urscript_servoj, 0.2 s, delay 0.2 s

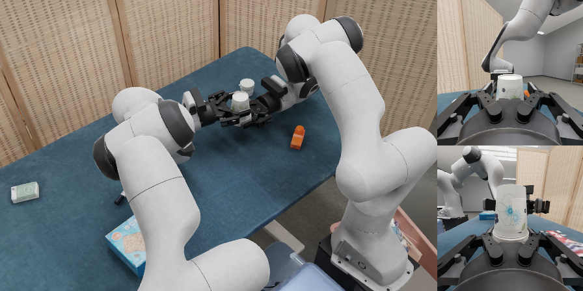R joints -6 57 -26 -99 82 63 156, 536 -253 80, 3 100 0, 100 -3 1, 71. L joints -6 62 -26 -83 -81 104 96, 534 -275 140, -30 -95 10, -95 31 0, 85. Camera -332 454 1088, 57 -41 -71, -59 -80 -1
servoj([-0.0990, 0.9954, -0.4460, -1.7214, 1.4313, 1.1033, 2.7313]) # right
rq_move(43) # right
servoj([-0.1104, 1.0845, -0.4514, -1.4441, -1.4055, 1.8173, 1.6791]) # left
rq_move(1) # left

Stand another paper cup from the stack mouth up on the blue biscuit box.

servoj([-0.1237, 1.0875, -0.4572, -1.4379, -1.4124, 1.8313, 1.6790]) # left
